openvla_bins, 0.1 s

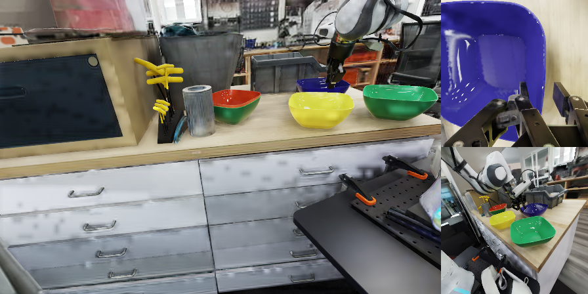R 427 -250 833, 11 65 75, -8 76 -64, 34. Camera 311, -8 -88 -47

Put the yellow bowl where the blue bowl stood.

126 124 124 115 132 133 100
